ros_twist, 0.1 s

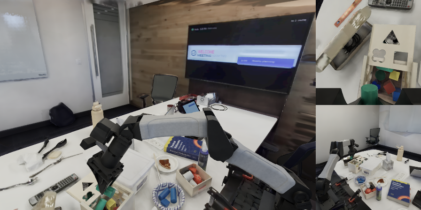R 477 355 219, 38 36 -85, 35 -91 -23, 25. Camera 92 542 669, 62 -71 -34, -75 -66 3

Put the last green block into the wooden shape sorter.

twist: {linear: {x: 0.005, y: 0.003, z: -0.081}, angular: {x: -0.10, y: 0.03, z: 0.01}}
gripper: {position: 0.000}
